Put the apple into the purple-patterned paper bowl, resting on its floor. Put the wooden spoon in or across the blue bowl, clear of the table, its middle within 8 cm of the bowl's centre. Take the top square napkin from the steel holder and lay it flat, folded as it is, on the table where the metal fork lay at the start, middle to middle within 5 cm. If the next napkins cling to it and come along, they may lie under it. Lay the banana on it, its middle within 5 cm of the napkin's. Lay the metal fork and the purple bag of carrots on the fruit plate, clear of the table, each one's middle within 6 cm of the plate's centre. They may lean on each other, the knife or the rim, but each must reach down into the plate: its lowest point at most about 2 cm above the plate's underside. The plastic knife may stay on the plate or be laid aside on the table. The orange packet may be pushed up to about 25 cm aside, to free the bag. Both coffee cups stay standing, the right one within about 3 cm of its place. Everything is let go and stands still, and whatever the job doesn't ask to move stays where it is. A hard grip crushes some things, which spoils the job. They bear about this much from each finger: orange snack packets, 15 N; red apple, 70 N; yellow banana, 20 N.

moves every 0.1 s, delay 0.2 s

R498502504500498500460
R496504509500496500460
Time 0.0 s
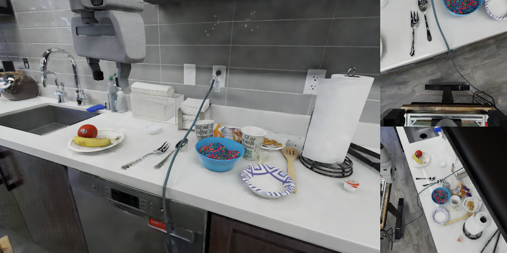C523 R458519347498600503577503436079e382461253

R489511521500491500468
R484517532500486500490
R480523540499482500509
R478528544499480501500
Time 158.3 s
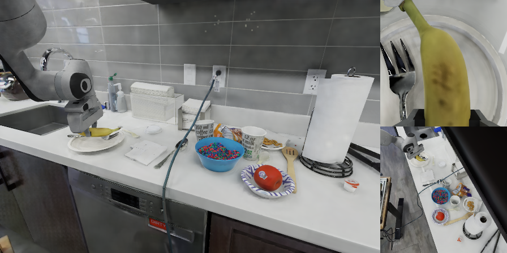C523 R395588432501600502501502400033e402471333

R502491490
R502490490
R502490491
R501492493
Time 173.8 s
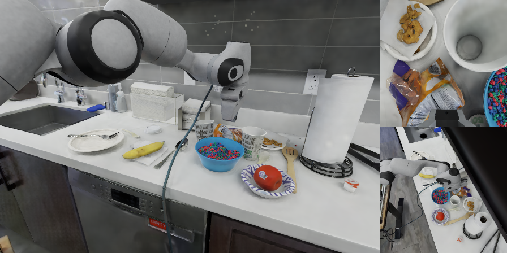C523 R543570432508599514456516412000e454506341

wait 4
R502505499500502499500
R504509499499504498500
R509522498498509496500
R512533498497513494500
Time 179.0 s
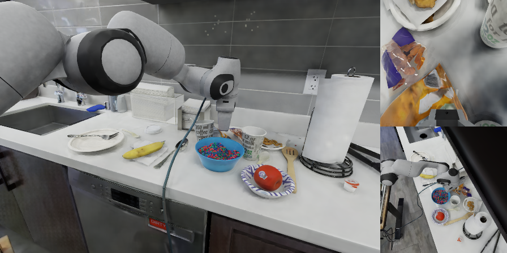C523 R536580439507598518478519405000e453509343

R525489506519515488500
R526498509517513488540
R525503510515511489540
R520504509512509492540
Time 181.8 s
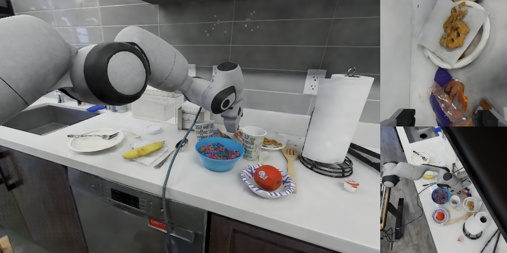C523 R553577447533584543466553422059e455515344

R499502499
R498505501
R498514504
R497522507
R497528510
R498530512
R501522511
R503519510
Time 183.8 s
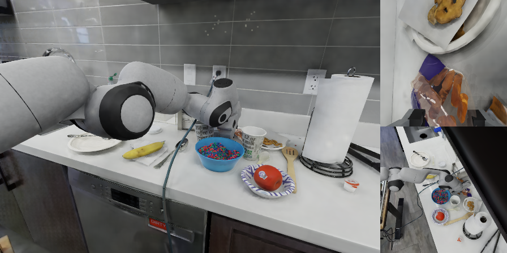C523 R550593453532584543465553422043e456534346

R506506497
R506505497
R505505497
R505505497
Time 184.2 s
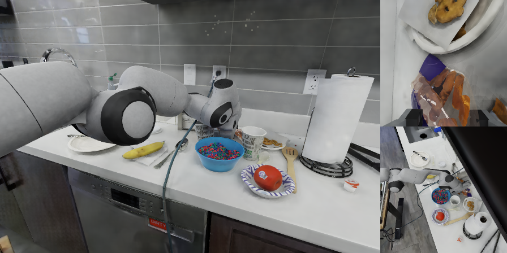C523 R551593454532584544465553423045e456537345

R504504497
R502504498
R500503499
R499503500
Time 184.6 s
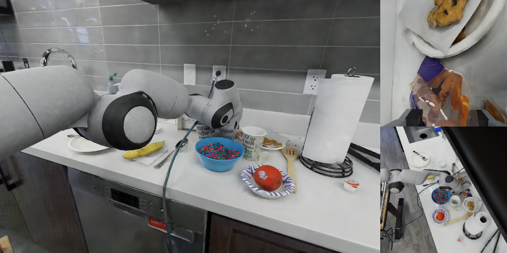C523 R552593453532584543465553423045e457539345

R499502500
R499502500
R499502500
R499502500
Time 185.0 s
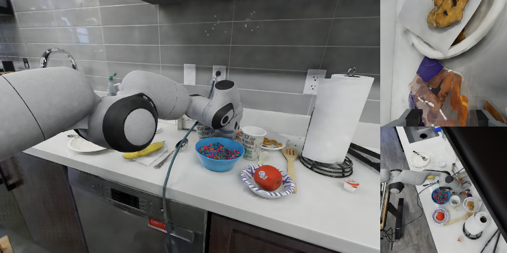C523 R552594453533584543466553423045e457539344

R499502500500500500495
R499501500500500500495
R499501500500500500489
R499502499500500500489
R499502499500500500495
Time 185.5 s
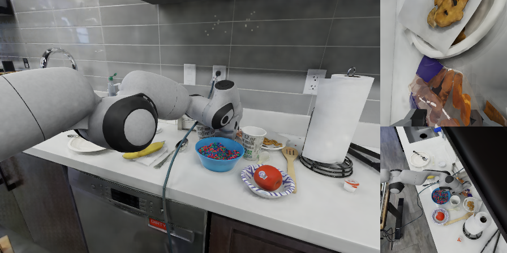C523 R552594453533584543466553423037e457539344

R498503499499500500489
R498504498499500500495
R498504498499500500489
R498505498498500501489
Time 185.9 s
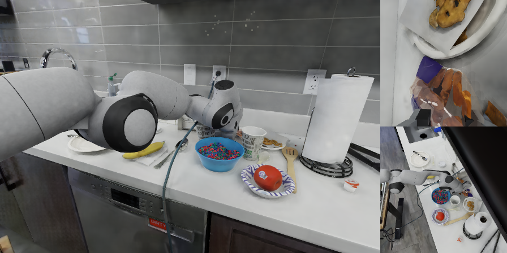C523 R553593453533583544466554423027e457539344

R498505498498500501495
R498505498498500501489
R498505498498500501495
R498505498498500501495
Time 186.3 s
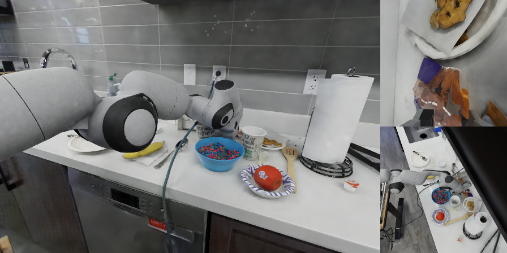C523 R553593454534583544466555423024e457539344

R498505498498499501495
R498505498498499501505
R498505498
R498505498
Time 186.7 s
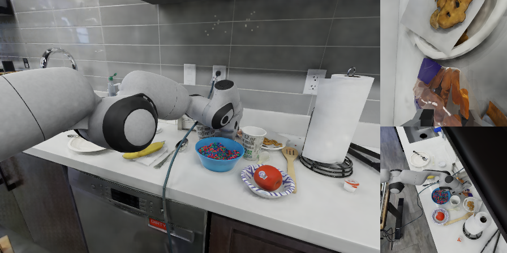C523 R553593454534583544466555424023e457539344

R498505498
R498505498
R498505498
R498505498
R497504497
R497502497e499489502
R497497496
R496493495
R496487494
R495481493
R493473492498499501505
R492466492
R491456491499498500505
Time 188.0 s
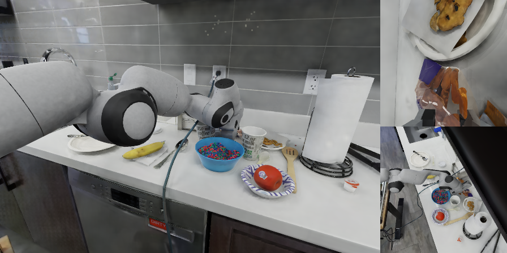C523 R553592453533583544465554424020e457535345

R490449489499498500505
R488442487499498500505
R487438484500498500505
R484435480500498500505
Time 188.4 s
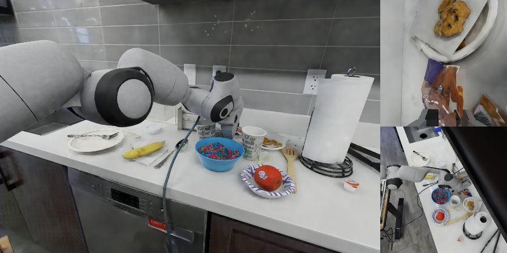C523 R551585451533584543464553423014e455524345

R483433477
R480432474
R479432472
R479436472500498499505
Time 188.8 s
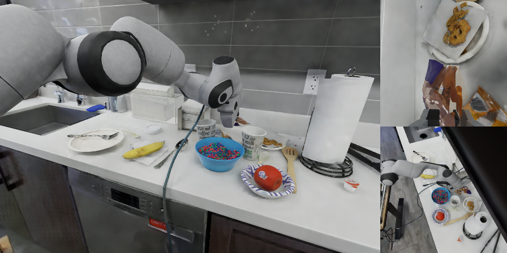C523 R549571448533584543464553423013e452509343

R481441472
R484452475
R488462478
R492473483
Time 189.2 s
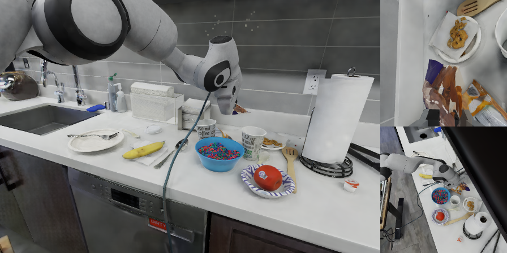C523 R544556444532584543465553423013e448495339

R495480487
R497483489
R498484491
R499482492
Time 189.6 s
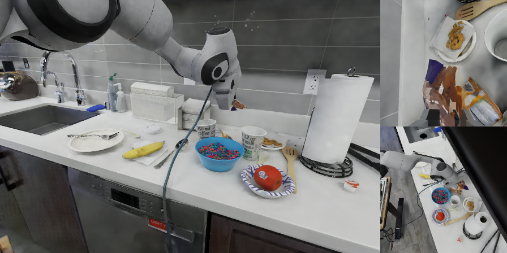C523 R542552441532584543465553423013e446489337

R499483493
R498487495
R498494497
hold
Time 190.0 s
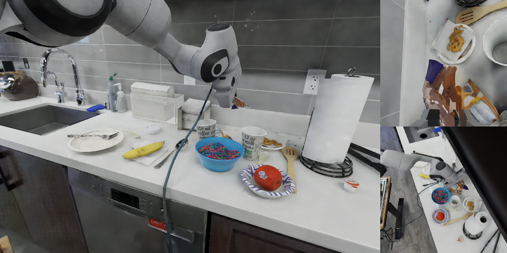C523 R542549439533584543466553422012e445487336

R500503501
R501503503
R502502503
R502501503
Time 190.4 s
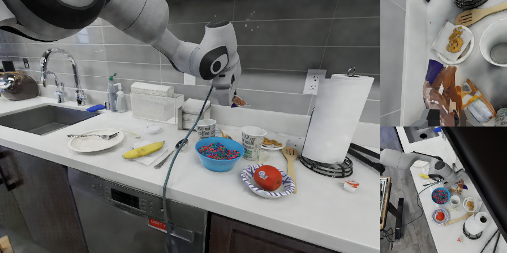C523 R542548438533584543466553422012e444485335

R502501503
R502501503
R502501503
R502501503
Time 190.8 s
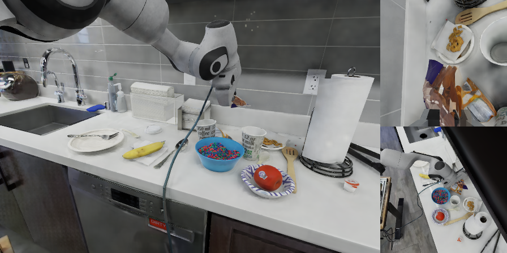C523 R541548438532584543466553422012e444485335

R502501502
R502500502
R502500502
R502499502
R502499502
R502499502
hold
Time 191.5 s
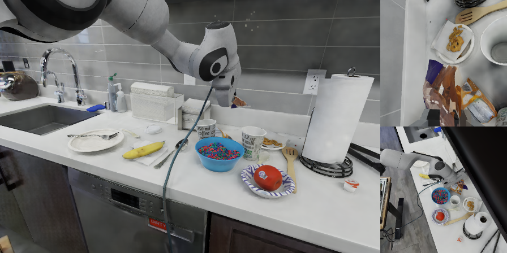C523 R542548438533584543466553422012e444486335

hold
hold
hold
hold
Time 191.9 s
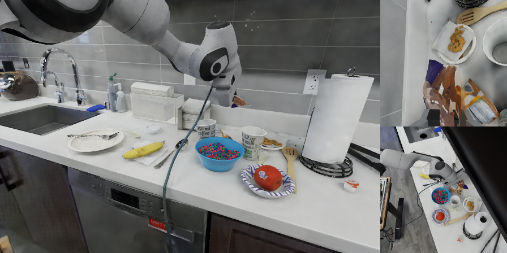C523 R542548439533584544467554423012e444486335

hold
R495498496
R491496493
R480491485499498501500
R469486477499497501500
R458482469499495501500
R451480463500495501500
R450482462500495501500
R446485463500494501500
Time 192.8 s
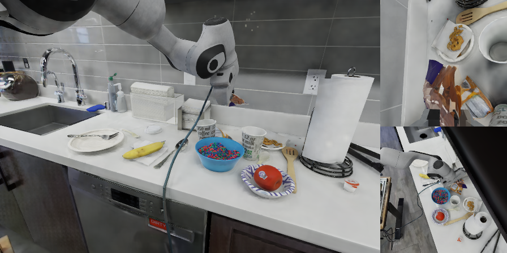C523 R538545437532584544469553421012e441482333

R442489465500494501500
R444492470500494501500
R441496475500493500500
R439498479500493500500
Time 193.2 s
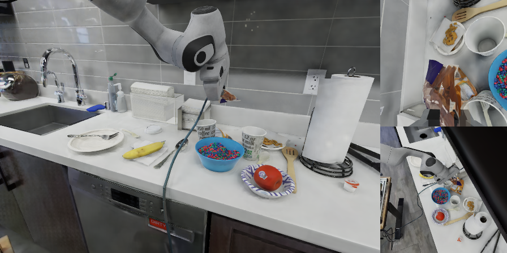C523 R527540430529584546472553420012e434471325

R438500481500492500500
R437501483500492500500
R437502485500492499500
R437502485500492499500
